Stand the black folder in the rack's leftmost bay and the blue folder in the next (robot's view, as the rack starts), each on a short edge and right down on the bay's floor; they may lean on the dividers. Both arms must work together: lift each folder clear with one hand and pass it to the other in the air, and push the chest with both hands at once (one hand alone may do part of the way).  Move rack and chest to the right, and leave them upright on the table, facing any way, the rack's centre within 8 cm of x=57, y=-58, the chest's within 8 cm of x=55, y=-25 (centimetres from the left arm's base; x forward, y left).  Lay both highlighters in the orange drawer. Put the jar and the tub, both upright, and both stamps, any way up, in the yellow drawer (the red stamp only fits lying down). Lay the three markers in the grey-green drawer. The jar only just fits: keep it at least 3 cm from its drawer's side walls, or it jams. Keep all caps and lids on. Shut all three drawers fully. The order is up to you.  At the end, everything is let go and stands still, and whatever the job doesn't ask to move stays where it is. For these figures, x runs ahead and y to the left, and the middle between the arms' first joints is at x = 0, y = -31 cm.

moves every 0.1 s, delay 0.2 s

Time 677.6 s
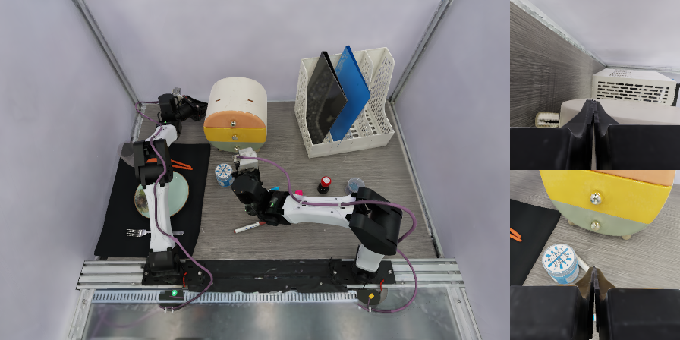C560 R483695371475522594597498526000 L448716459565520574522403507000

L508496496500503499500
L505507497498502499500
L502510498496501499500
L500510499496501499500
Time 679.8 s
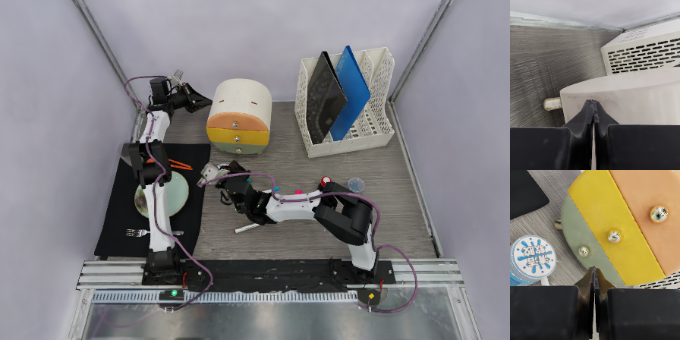C560 R473701379459516590553424537000 L448707454578525557544413478000

R467509533515485463500 L483472496530503529500
R459514541511488469500 L482476497531502528500
R449515550506492479500 L487486496525501525500
R444516554503495486500 L493495494519500521500
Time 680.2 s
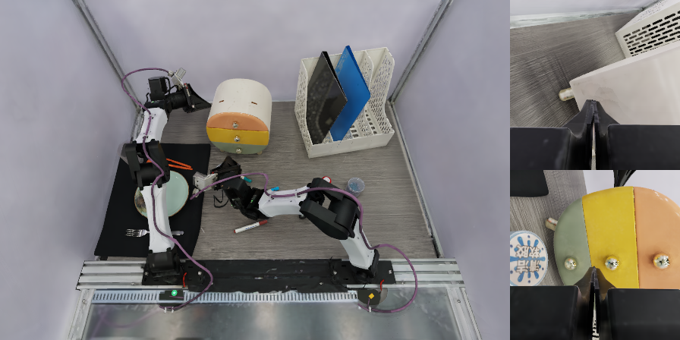C560 R465706386453520586514405530000 L447704449578530554557429458000

R444512555501497492500 L497499495513499516500
R446509556501498496500 L498499496508498512500
R463493552503499503500 L493493502507496509500
R478477548506501508500 L488491506507494508500
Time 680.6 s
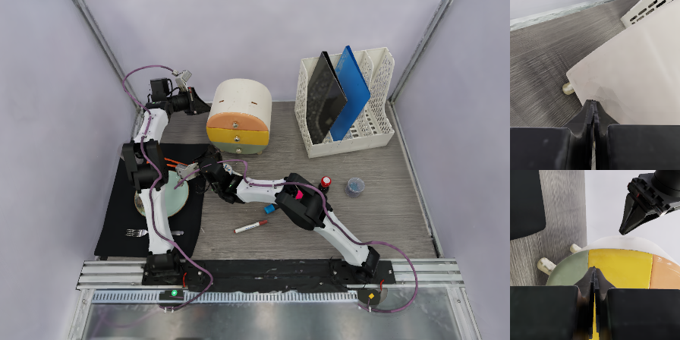C560 R447711403452522585502403526000 L450705444578534552561442446000

R496477533505500506500 L492487508507492507500
R503478522504499505500 L498484510507490506500
R505483511503497502500 L499481513508489506500
R502482507504496503500 L500479515509489505500
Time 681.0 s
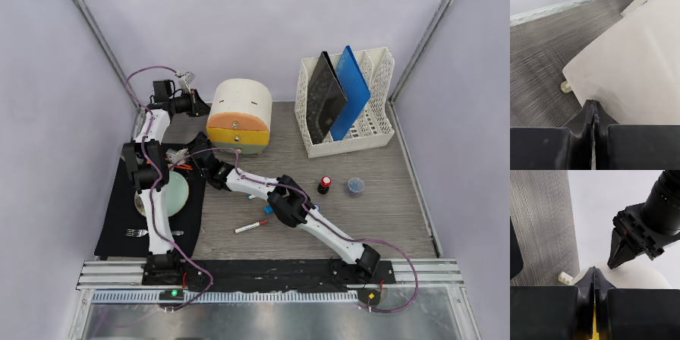C560 R440710417452515586508403521000 L451707443578535552562444445000

R504479501505494503500 L501478513509488504500
R508474498505492504500 L500478510508487503500
R516469494505489504500 L502478506508484502500
R521454493507487507500 L505477504507483502500
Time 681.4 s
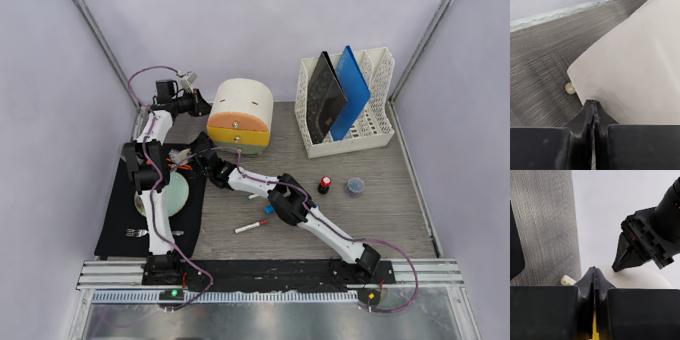C560 R441714417449517584504403522000 L452707444574537557567447447000

R524441493508486510500 L510477501507482501500
R524436493509485512500 L514477500506481500500
R525441493509484511500 L515478499506480500500
R527449493509484510500 L514478500506480499500
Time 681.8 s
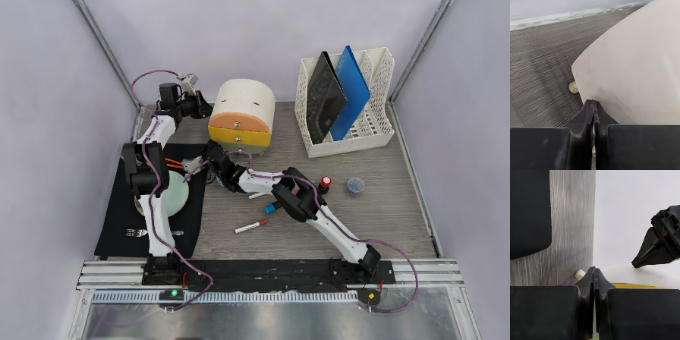C560 R448719413441523577496404526000 L454707442566538565573449455000

R528455494508484509500 L511478502506479499500
R528456494507484509500 L509478503506479499500
R528460495506485508500 L508482502505479501500
R528464496504486507500 L509487499504481502500
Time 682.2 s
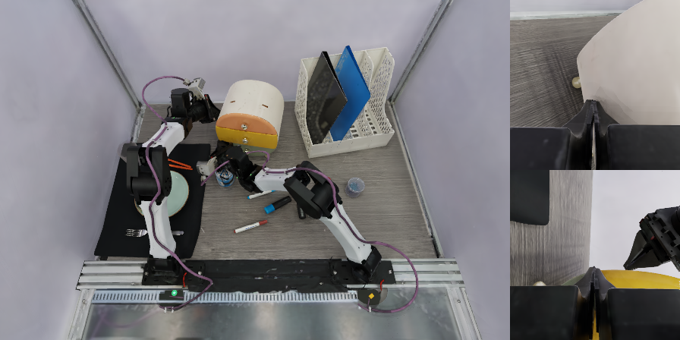C560 R458717410430522568495404526000 L461707439557539572579449465000

R524467499504490506500 L508487500504485502500
R521469503504494505500 L506487502505489501500
R512468504505497506500 L499486505505491501500
R507468504506498505500 L493486507505492501500
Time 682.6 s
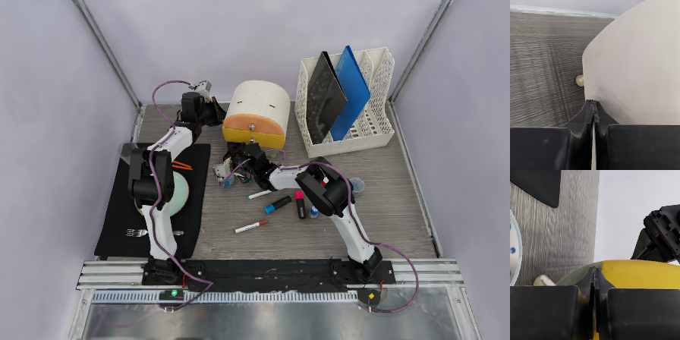C560 R466717408423523559493404529000 L467707436549541577583451474000

R504468504506499505500 L491487507505492501500
R504468504506500505500 L491486507506492501500
R504468504506500505500 L491486507506492501500
R504468504506500505500 L491486507506492501500
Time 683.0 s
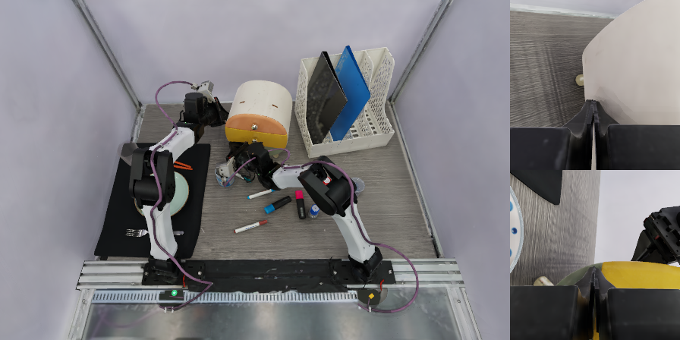C560 R468717408422523558493405529000 L468707436548540578583450474000

R504469504505500505500 L492487507505493501500
R503474505505501504500 L493487506505495501500
R503485504503501503500 L494489505504496501500
R502499503 L494493504503497501500
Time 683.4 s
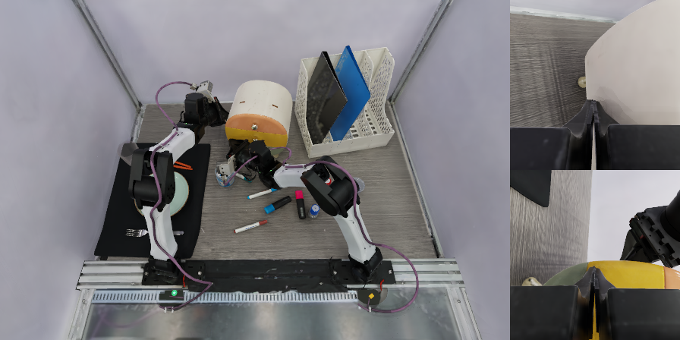C560 R468711408420519557495403526000 L468706437545539580584451477000

R502507502 L494498503
R502509502 L495502502
R502509502 L496504501
R502509502 L496505500
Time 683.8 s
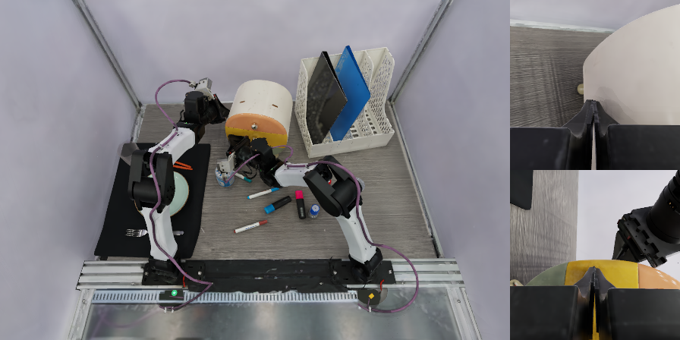C560 R468707408419515557498403523000 L467702438543536583585453477000

R502508502 L497504500
R502508502 L498504500
R502508502 L499503500
R502508502 L499503500
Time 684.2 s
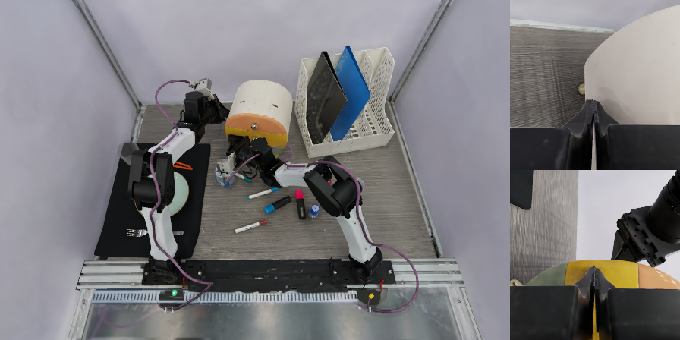C560 R468707408419515557498403523000 L467703438542536583585453477000

R502508502 L499503500
R502507502 L500503500
R502507502 L500503500
R502507502 L500503500
R502507502 L500503500
R501506501 L499503500
R501504501 L500503500
L500503500
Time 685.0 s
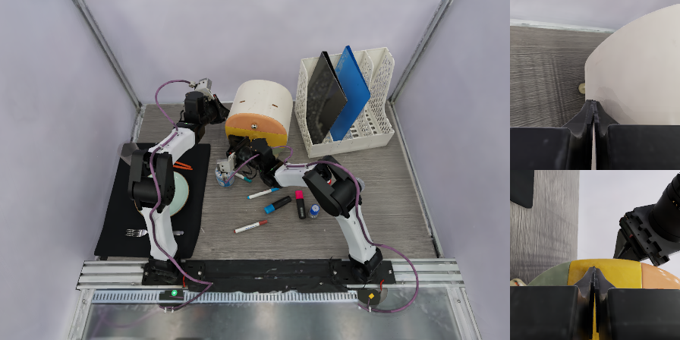C560 R468708409420515558498403523000 L467703438542536583585453477000

L500502500
L500502500
R508493486499502503500 L500502500
R516485472499505507500
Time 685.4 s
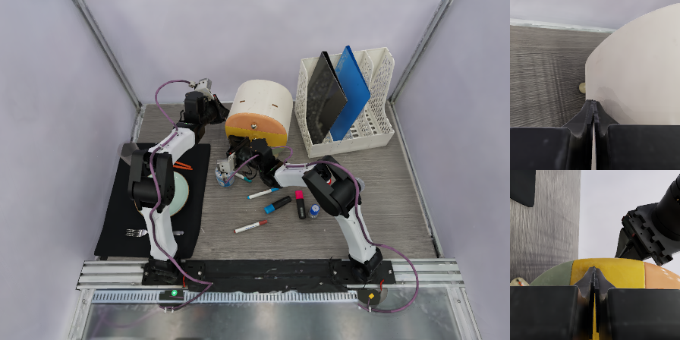C560 R468708409420516558498403523000 L467703438542537583585453477000

R533479457496508510500
R539456447496508515500
R544449447491511522500 L489499498503507503500
R546459449485514525500 L478497497506513506500
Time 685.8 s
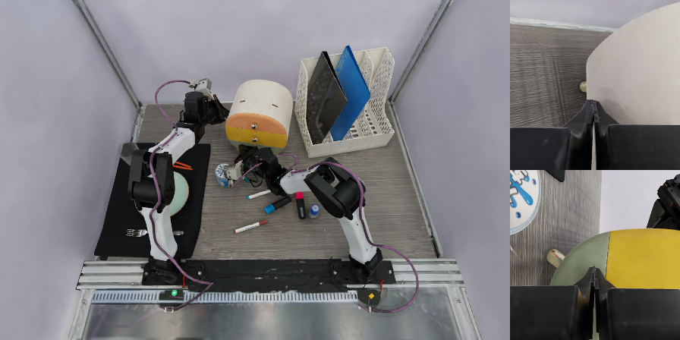C560 R480718403427524564497405532000 L467703438542537583585453478000

R548474454479516529500 L468503485508519512500
R550489459476517530500 L464510473508524517500
R543481470476516534500 L471510462511529521500
R535470479477514537500 L479498458515533522500
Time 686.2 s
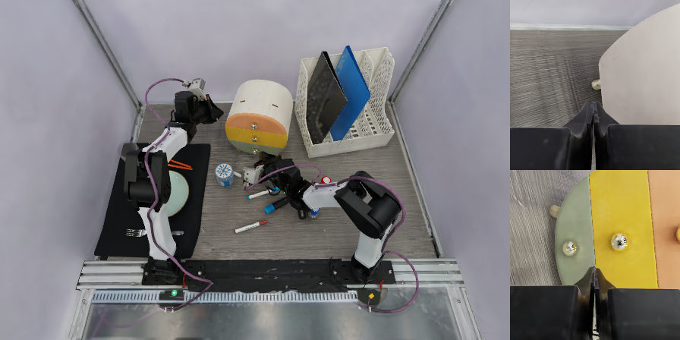C560 R499710390437522575521412543000 L458705437547537580585458470000

R532476493475514536500 L481481462521533521500
R531492498471513534500 L480474466523531520500
R531505508468514531500 L484477476520524516500
R529509515467514530500 L489485484516518513500
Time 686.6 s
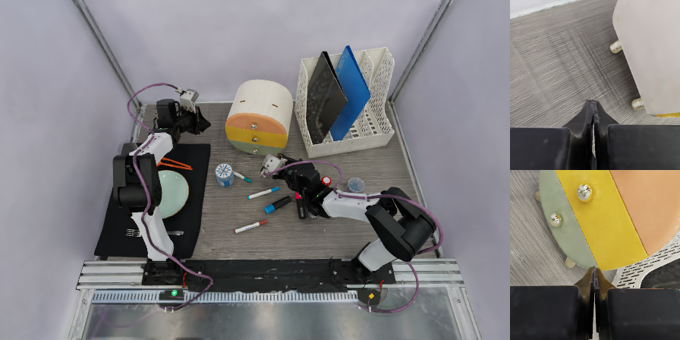C560 R515703387448519583557435550000 L447708428558540571581477446000

R526499528469516531500 L499493489510512508500
R521485540473517534500 L504496491505508505500
R517474553481516532500 L506496491503506502500
R515474559486515529500 L506496492502505501500
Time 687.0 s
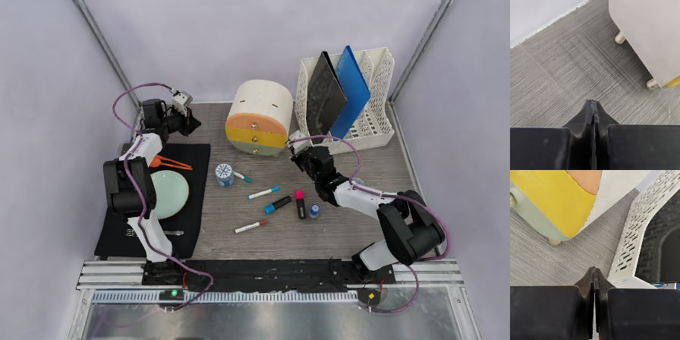C560 R532706396465531589584468544000 L441704425563537568574495433000

R493486554491508520500 L506495492501504500500
R472495548495501513500 L507495492501504500500
R459507537495495507500 L505495493
R457513529495492504500 L504495495
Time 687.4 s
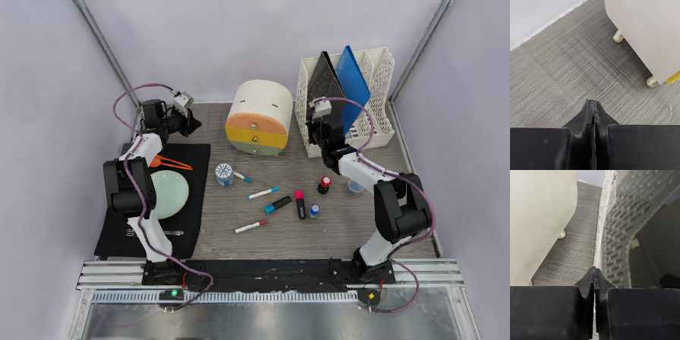C560 R543701417479534592597494524000 L441704424565537567573497431000

R452505514497488502500 L503496498
R446495502499484502500 L502499499
R445488496501482502500 L501502500
R447485497501482502500 L501502500
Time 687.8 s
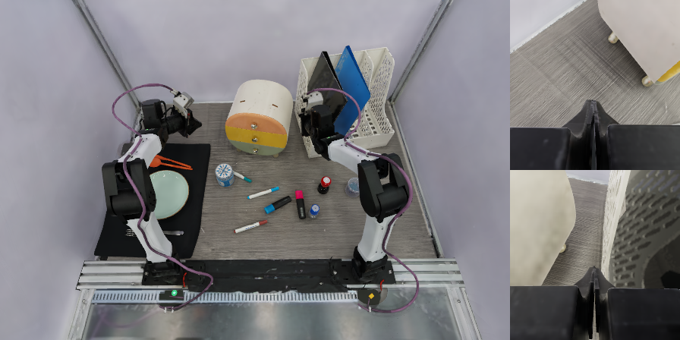C560 R538709428479541589597498523000 L442703423566536566571498430000

R449487501501482502500
R450489503501481502500
R448490503501480502500
R446489501502480502500
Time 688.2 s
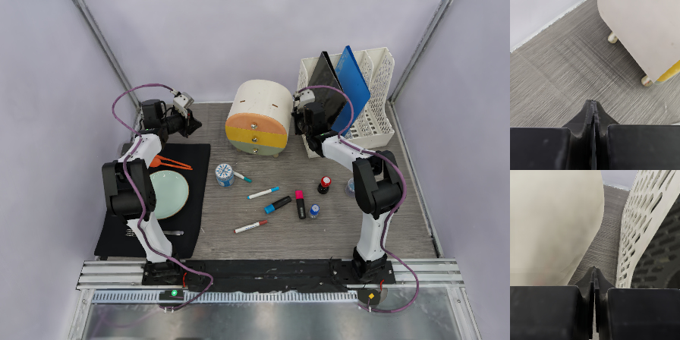C560 R531709430473541587595499530000 L442703423566536566571498430000

R444485501502480502500
R439482500503479504500
R438479501505479505500
R439477501506480505500
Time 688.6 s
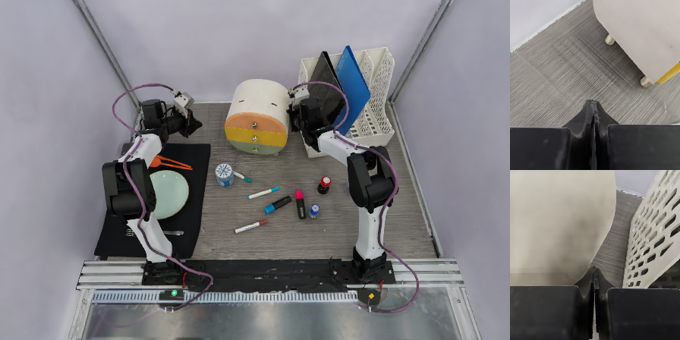C560 R527710434470543585594498534000 L442703423566536565571498429000

R443477497506481505500
R447476495506483504500
R452478490505483504500
R454479488504484504500
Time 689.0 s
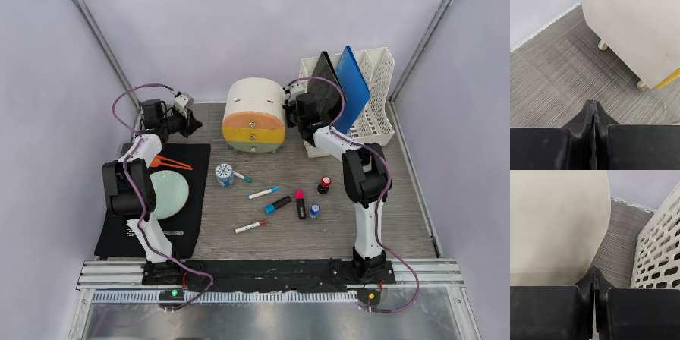C560 R523709439466541585593499537000 L442703423566536565571498429000

R454479488504484504500
R454479488504484504500
R454479488504484504500
R455479487504484504500
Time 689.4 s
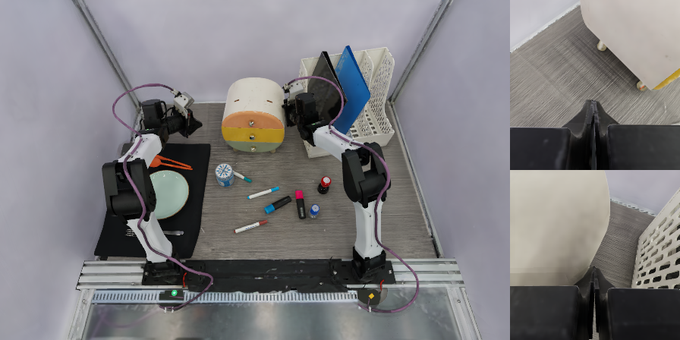C560 R523709439466541585593499538000 L442703423566536565571498429000

R457480487504485504500
R464484488503487504500
R477489491502490504500
R491493496501494503500
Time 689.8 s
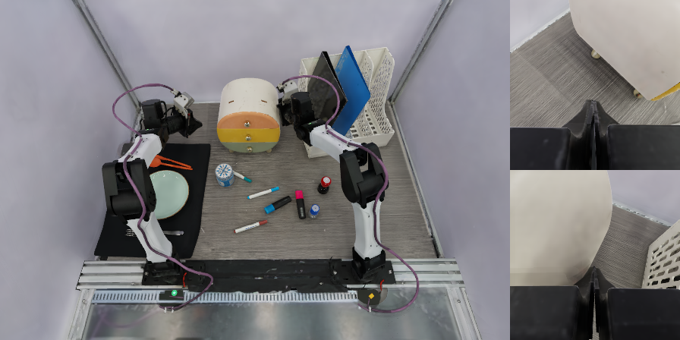C560 R515706438460539583590498544000 L442703423566536565571498429000

R501495500501498502500
R505496502
R507496503
R507496503
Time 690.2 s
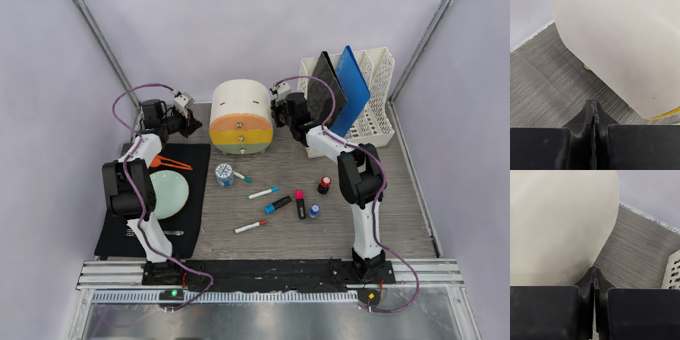C560 R509705436453537580586500551000 L442703423566536565571498429000

R507497503
R507497503
R506497503
R506498502
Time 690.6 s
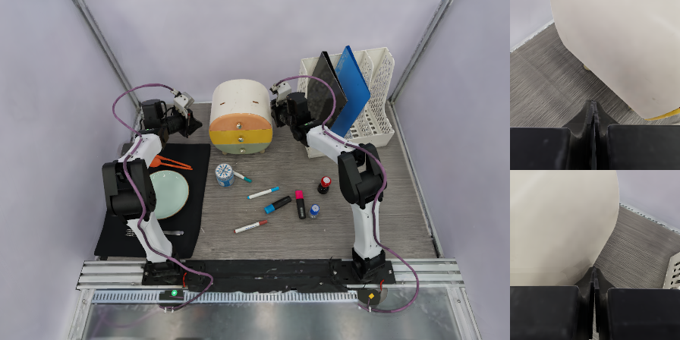C560 R509705436451537579585500552000 L442703423566536565571498429000

R505499501
R504499501
R504500500
R504500500
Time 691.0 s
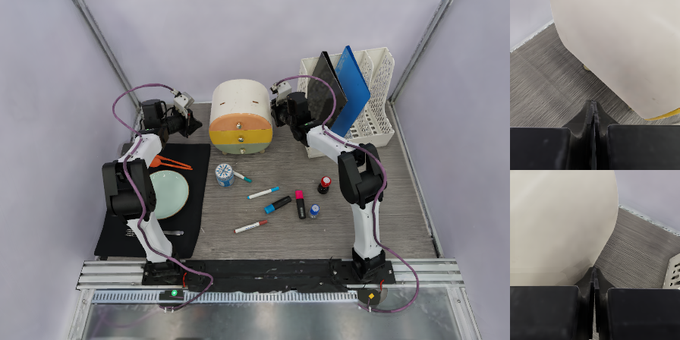C560 R509704436451536580585500552000 L442703423566536565571498429000

R504501500
R503501499
R503502499
R503503499
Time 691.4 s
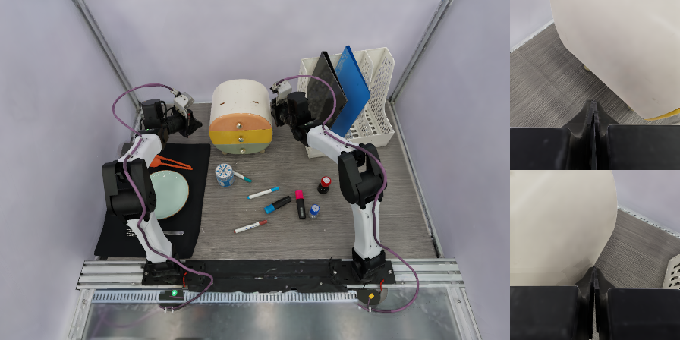C560 R509704436451535580585500552000 L442703423566536565571498429000

R502504499
R502505499
R502504500
R501504500
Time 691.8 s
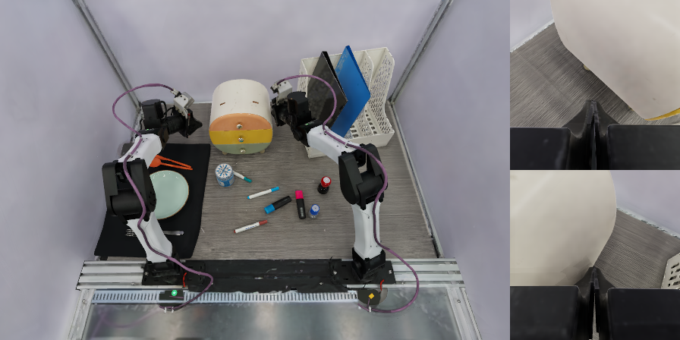C560 R509703436452535580586500552000 L442703423566536565571498429000

R500503500
R500503500
R515494493501499501500
R529485487504498502500
R543483467503502503500
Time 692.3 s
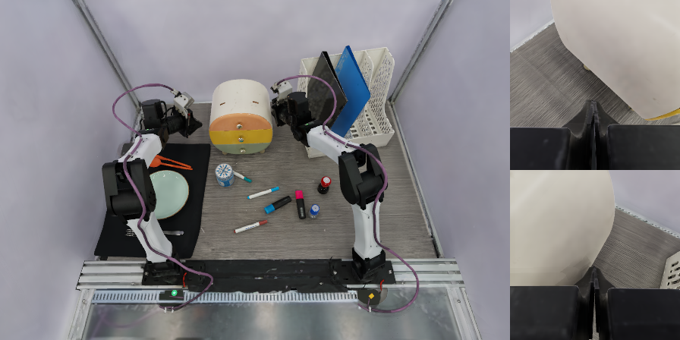C560 R510704436452536580586500551000 L442703423566536565571498429000

R549474455505505505500
R541474447505508505500
R532478447506509504500
R506492463504514503500
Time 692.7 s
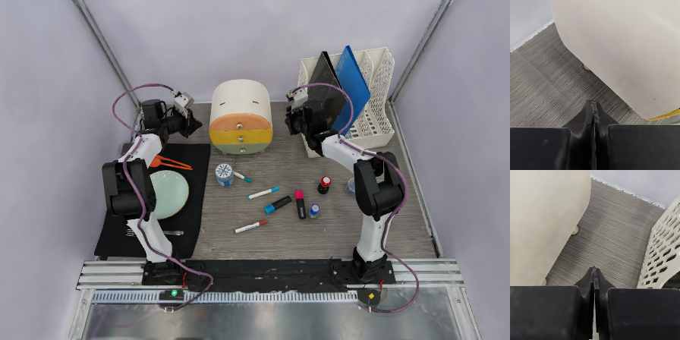C560 R524703423456538581588502547000 L442703423566536565571498430000

R485508475500519501500
R453523475497520499500
R433535466495519497500
R435535473496514496500 L506500500500497500500
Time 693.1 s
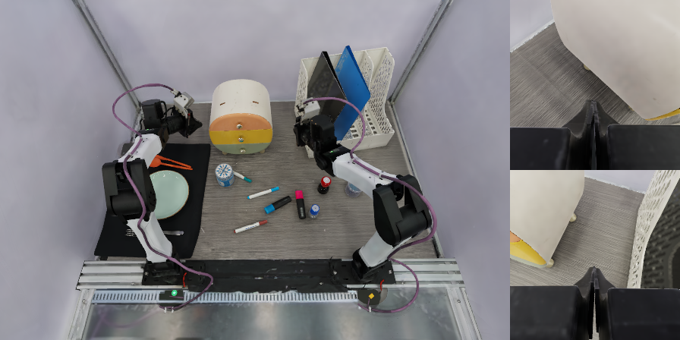C560 R526698409465534588593502536000 L442703423566536565571498430000

R443529485498509495500 L512500500500495500500
R469513513501509498500 L518500499500496500500
R487500533503510500500 L520496499
R496498534502507500500 L514487501504498499500
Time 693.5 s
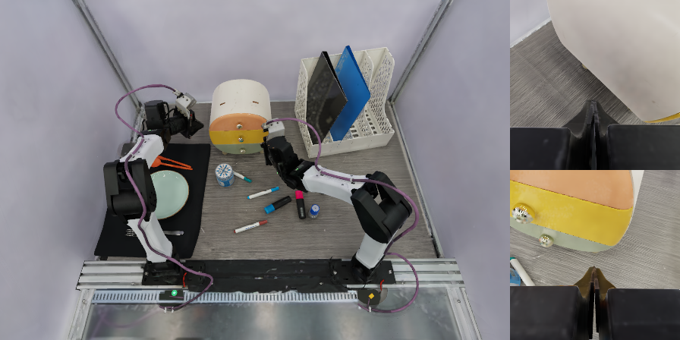C560 R503707398471538588595499532000 L445705422565538566572496431000

R498502529501503499500 L509482502506496499500
R500503520501500499500 L505480504506496499500
R499502514502498499500 L504479505506495499500
R499503512502494499500 L505476505507494499500
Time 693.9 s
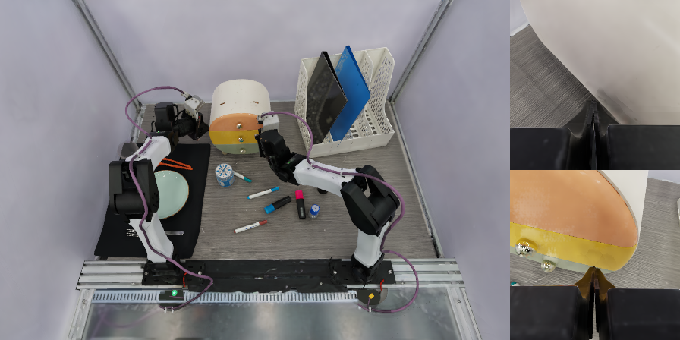C560 R501704405475535591597500526000 L450707422564540565573495431000

R501503512502492499500 L506475504507492498500
R507507515501489498500 L510476501507490498500
R512511515499487497500 L515475499507489498500
R514512518499485497500 L521476498507489498500
